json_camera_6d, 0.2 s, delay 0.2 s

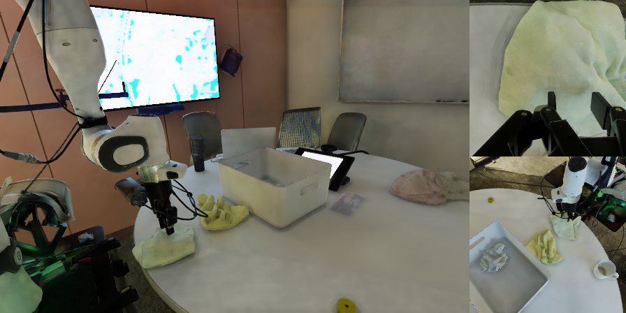R -208 218 710, 8 95 31, -66 -18 72, 44. Camera 473, -6 -95 -30
{"arm": {"position": [-0.208, 0.218, 0.710], "rotation": [-0.743, 0.264, -0.615, -0.664, -0.184, 0.724], "gripper": 0.044}}

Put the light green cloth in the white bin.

{"arm": {"position": [-0.205, 0.235, 0.715], "rotation": [-0.734, 0.263, -0.626, -0.675, -0.180, 0.716], "gripper": 0.044}}
